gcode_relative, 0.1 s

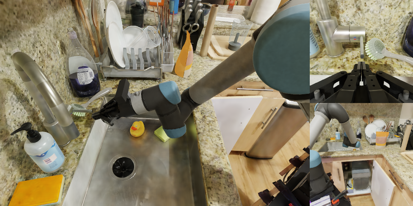R 606 525 199, 51 75 -42, 83 -56 0, 1. Camera 142 596 663, 60 -42 -68, -54 -84 3

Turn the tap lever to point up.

G91 G1 X0.6 Y0.7 Z-0.4 A0.0 B0.0 C0.0 S0.2
